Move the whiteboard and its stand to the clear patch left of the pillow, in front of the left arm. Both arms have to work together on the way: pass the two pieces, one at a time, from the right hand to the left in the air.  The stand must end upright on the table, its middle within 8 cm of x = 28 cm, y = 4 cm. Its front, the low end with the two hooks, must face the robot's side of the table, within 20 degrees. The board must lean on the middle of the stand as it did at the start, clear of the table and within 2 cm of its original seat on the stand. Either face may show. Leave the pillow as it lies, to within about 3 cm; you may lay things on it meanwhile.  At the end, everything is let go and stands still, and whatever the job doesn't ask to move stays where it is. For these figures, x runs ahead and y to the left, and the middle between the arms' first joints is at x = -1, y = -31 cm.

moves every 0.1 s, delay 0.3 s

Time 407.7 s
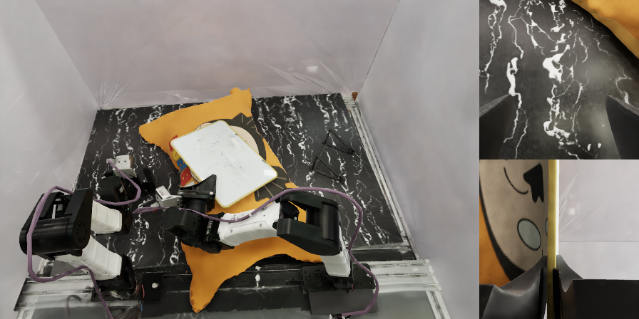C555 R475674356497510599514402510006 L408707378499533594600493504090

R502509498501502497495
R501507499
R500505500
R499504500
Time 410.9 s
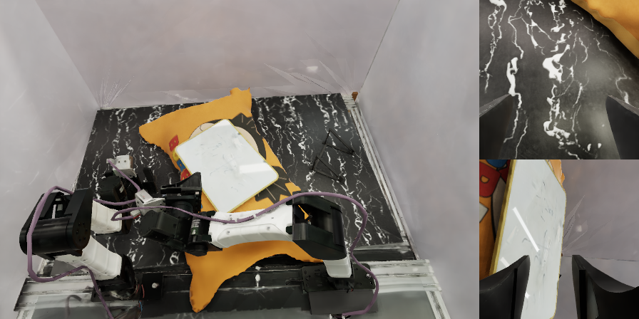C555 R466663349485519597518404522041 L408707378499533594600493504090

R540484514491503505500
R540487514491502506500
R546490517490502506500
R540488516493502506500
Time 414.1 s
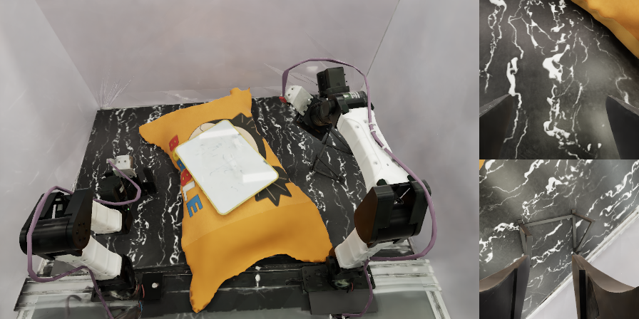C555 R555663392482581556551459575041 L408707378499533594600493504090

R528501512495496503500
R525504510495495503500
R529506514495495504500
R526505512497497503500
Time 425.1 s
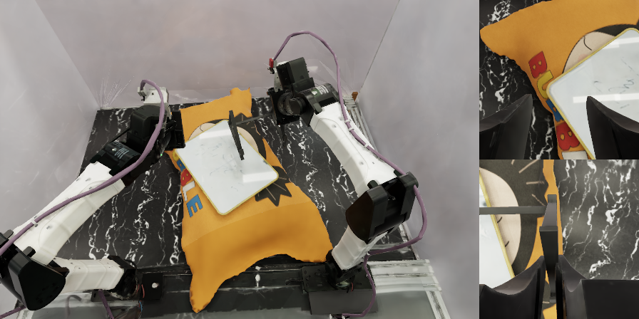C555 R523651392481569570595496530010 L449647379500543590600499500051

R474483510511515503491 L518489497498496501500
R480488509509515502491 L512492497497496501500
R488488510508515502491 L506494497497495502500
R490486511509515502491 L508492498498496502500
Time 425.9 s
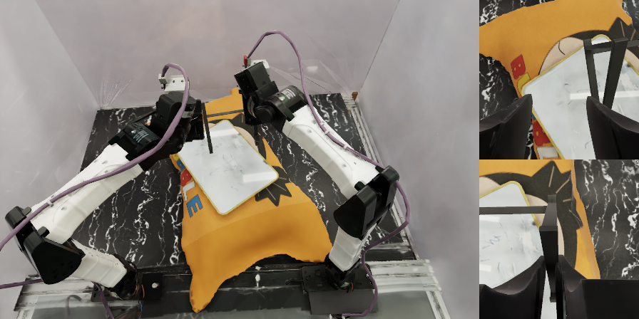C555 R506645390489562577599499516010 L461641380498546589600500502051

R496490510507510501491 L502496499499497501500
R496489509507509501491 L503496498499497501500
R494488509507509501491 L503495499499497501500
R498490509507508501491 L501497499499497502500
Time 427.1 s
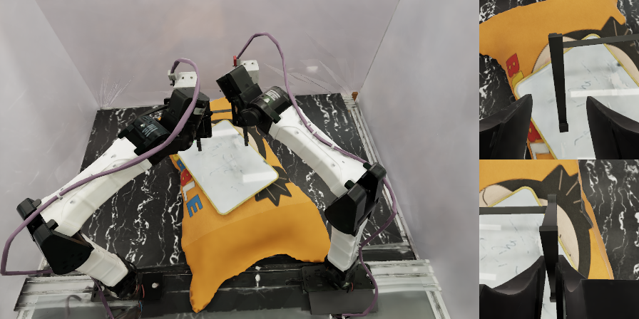C555 R500644389494560580600499509010 L465639379497547588600501503051

R499496504
R499497501
R499498500
hold
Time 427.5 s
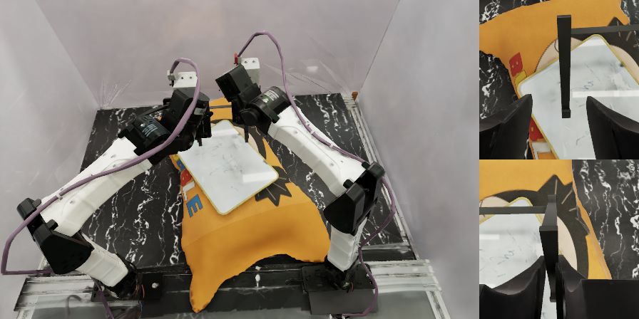C555 R500643391497557582600499504010 L465638379495547588600502505051

hold
hold
hold
hold
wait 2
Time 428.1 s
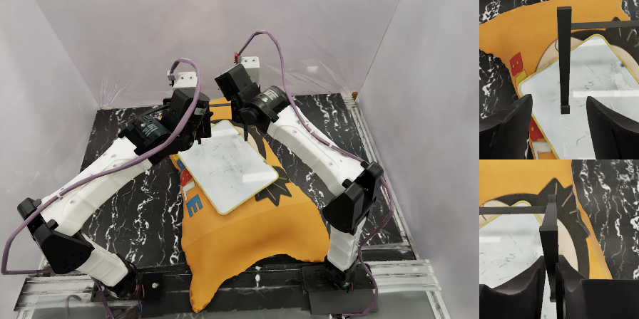C555 R500642392497556583600499504010 L465639379495547588600502505051

L502504509
L502507517
L503510522
L503506519
L502503517
L503500515501503498500
L503500515501503498500
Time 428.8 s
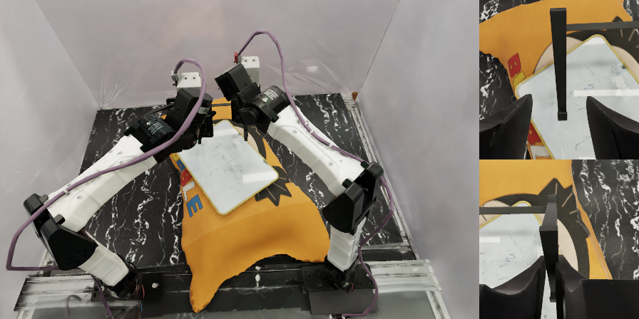C555 R500642392497556583600499504010 L465641382493548588600503506051

L503502515501503499500
L503502514501503499500
L503501513502503499500
L502501514502503499500
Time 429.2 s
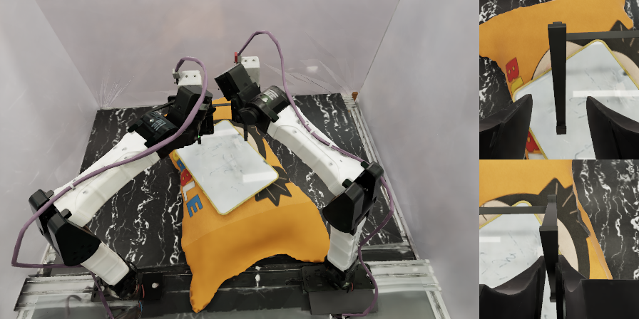C555 R500642391497556583600499504010 L465643385494548587600502506051

L502501512
L501502509
L501502506
L501502505
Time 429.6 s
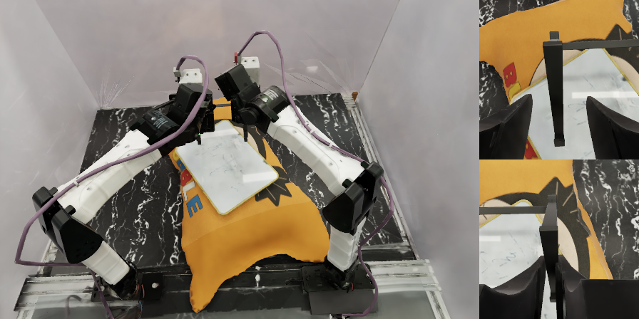C555 R500642391497556583600499504010 L466643388495547588600501505051

L500502505
L500502504
L500502504
L500503502
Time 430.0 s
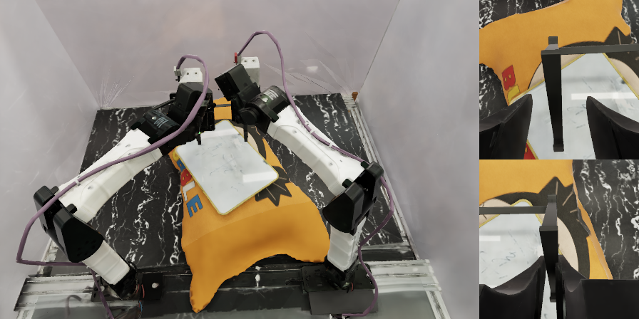C555 R500643391497556583600499504010 L466643389495547588600501505051

L501504501
L500505500
L499505499
L499504499
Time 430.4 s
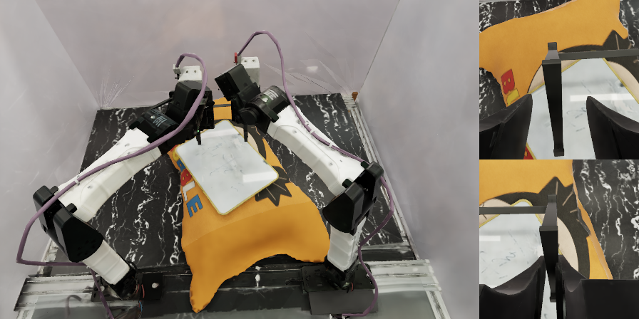C555 R500643391497556583600499504010 L466643390497546589600500503051

L499502499
hold
hold
L499500500499499500460
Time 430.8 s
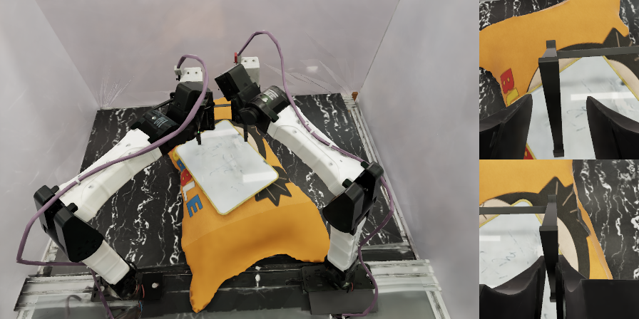C555 R500643391497556583600499504010 L466644390497547588600501503051

L499500500499499500460
L499500500499499500460
L500499499500499500487
L501498498500500500492
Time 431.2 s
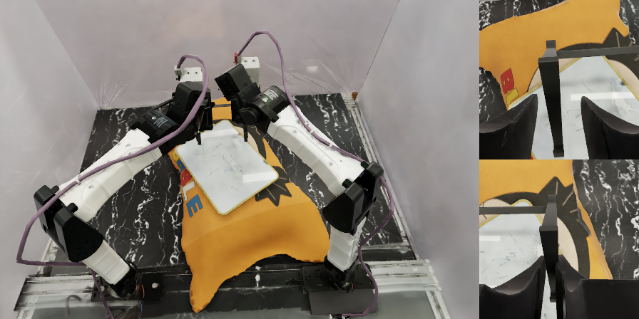C555 R500643391497556583600499504010 L466644390497547588600501503027

L501498498500501501492
L501498499500500501492
L500498499
L500498499
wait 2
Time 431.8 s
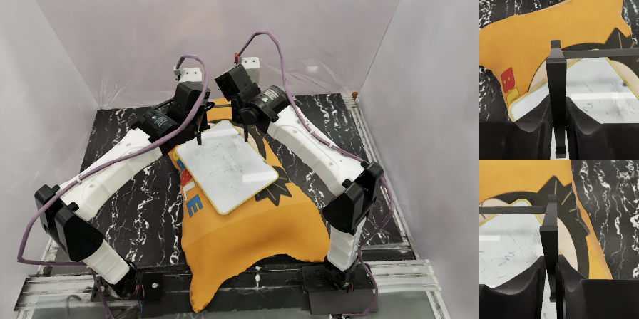C555 R500643391497557582600499504010 L466644390496547588600501504009

hold
hold
hold
R501499500501500499527
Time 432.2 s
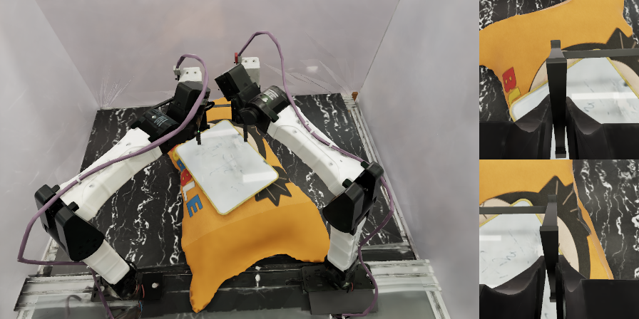C555 R500643391497557582600500504010 L465644390495547588600501504009

R501499500501500499527
R501499500501500499524
R502501499 L501497501
R502502498 L502495501502500497492
R503502498 L502495501502500497492
R503502498 L502495501502500497492
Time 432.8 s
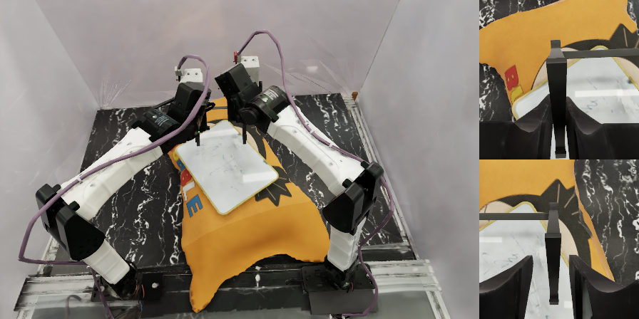C555 R500642392496555583600500505035 L465645390495549587600504504009

R503494485 L502495501502500498492
R504486473500500498500 L502495501
R504480462 L501496501
R506484463502498495500 L486497498500501498492
R508493469503498491500 L471499494498502499492
R509503475504497488500 L457501490496502500492
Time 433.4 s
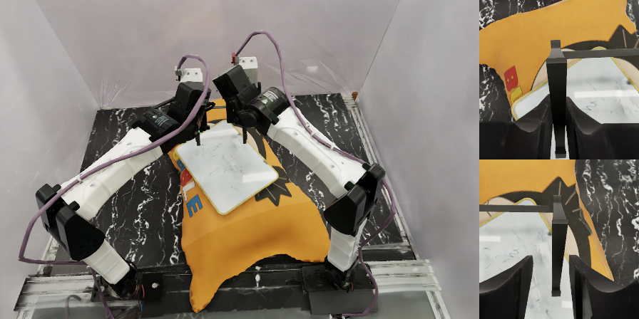C555 R499640388495555583600499507035 L465645390495548588600503504009

R508511484502498487500 L460500490496502501492
R505514489503497486500 L461501489495503501492
R503512491505496486500 L463507487493505502492
R503513489506495485500 L456516485490506504492
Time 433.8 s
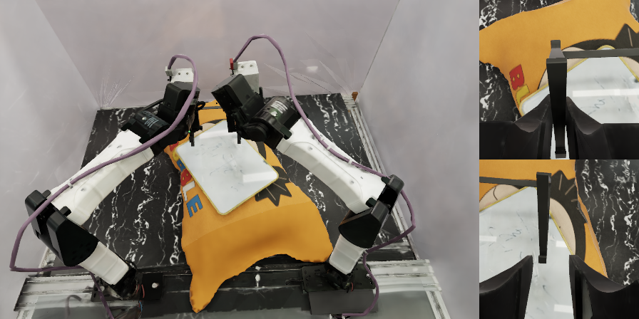C555 R500635377493551585599494511035 L459644389496548587600501504009

R502508491505496488500 L462516486490505504492
R502505492506496488500 L463513485491505504492
R502506492507496488500 L465513483491507503492
R502511489507494485500 L458517482489507503492
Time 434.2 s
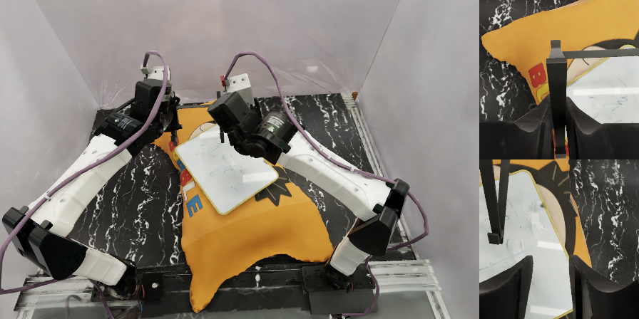C555 R501639372495549587597481517035 L446642388497550587600500504009

R502509491506495488500 L464516484490505503492
R502506493506496488500 L466514483490506503492
R502506492507496487500 L468516483490508503492
R502510489507495485500 L462518481489508503492
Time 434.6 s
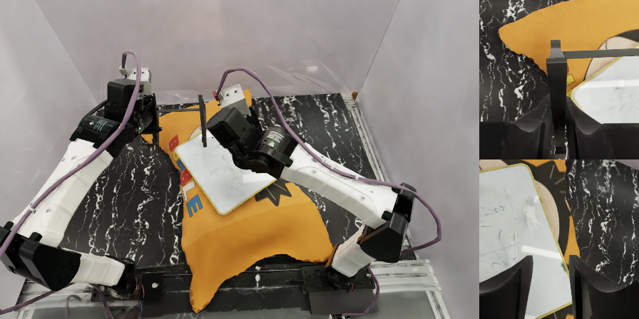C555 R501641368494544589593469522035 L434642385497554584600500503009

R501510491505496487500 L467517483490506502492
R502509492506496487500 L469515482490507502492
R502508492506496487500 L471515482489509501492
R502512488507494485500 L465515481489509501492
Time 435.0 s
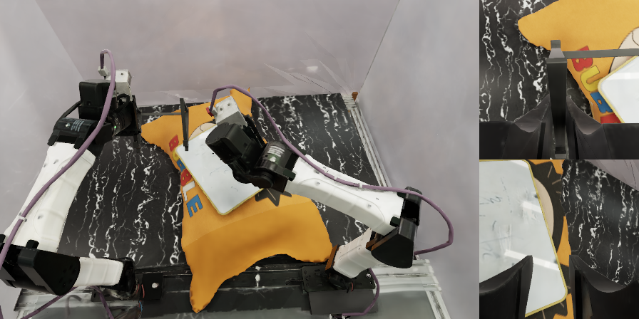C555 R501642364492539592587458526035 L421642383497557582600502502009

R501509491505496488500 L470512484491507500492
R501508491506496488500 L473509484492508500492
R501508491506496487500 L475508485492510499492
R502512487507494485500 L468508484492510499492
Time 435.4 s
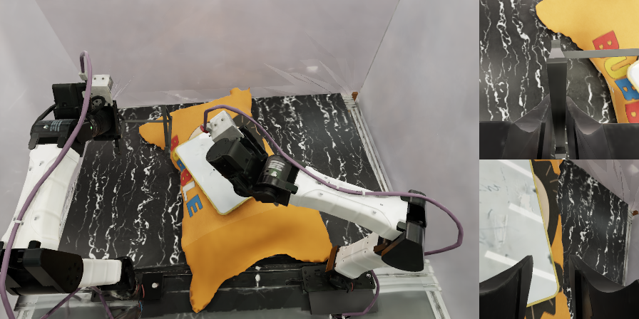C555 R501644361490535593581449528035 L411644380498562578600503500009

R502510490505496487500 L474508487493508499492
R502509491506496487500 L477517487491509499492
R501508491506496487500 L480523487490510498492
R501513488507495484500 L473526486490510498492
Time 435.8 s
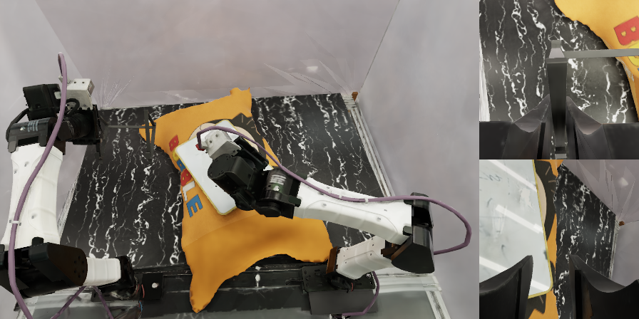C555 R502646356486530594572437530035 L397645375498566575600504499009

R501510490505496487500 L477522487492508497492
R501509491506496487500 L482526487492508497492
R501509490506496487500 L487531487493509497492
R501512487507495485500 L484539485492509496492
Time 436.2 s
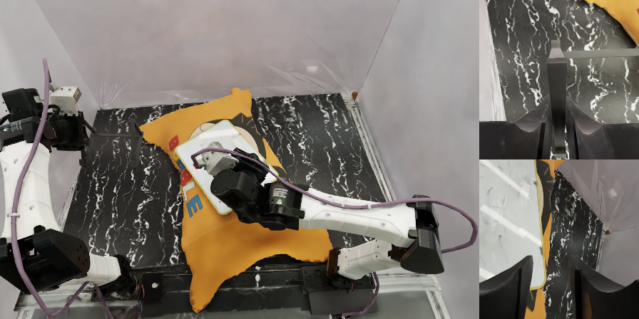C555 R502647352484526595564429530035 L388649373499570572600505496009

R501511489505496487500 L487540486491507495492
R501510490506496487500 L490544488492507495492
R501510490506496487500 L495546489493508495492
R501512487507494485500 L495552488493508495492
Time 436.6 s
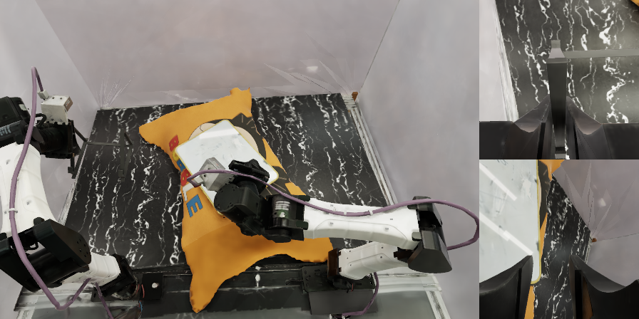C555 R502648348480522595554421530035 L380654369500572569600507493009

R500511489505496487500 L495543489495506495492
R500510490505496487500 L497543492496506496492
R500510489506496486500 L499545492496506496492
R501514486507494484500 L499551490496506495492
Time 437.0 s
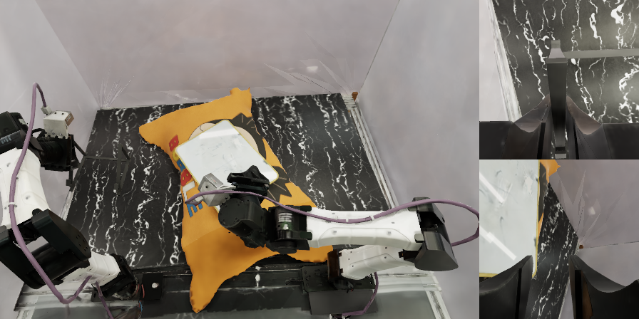C555 R502650344476519595543414528035 L375665365502577563599505491009

R501513489506495486500 L500543491496505495492
R501513490506496487500 L499544491496505495492
R500515491506496487500 L499545492497505495492
R499520489506494485500 L499552489496505495492
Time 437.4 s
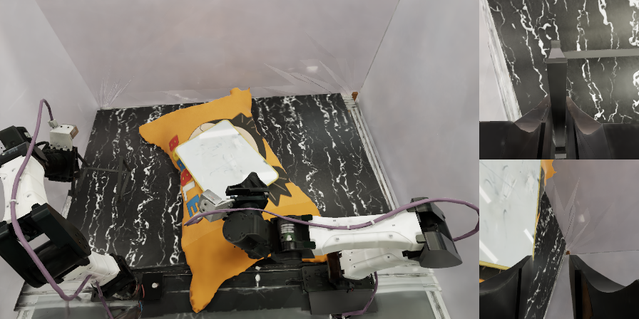C555 R502652340471516594530408525035 L371678362503580560599505488009

R499518491505495486500 L501545489496505494492
R497525493506495485500 L503545491497505495492
R496532494507494485500 L504543494498505495492
R496538495507494484500 L506544493499504495492
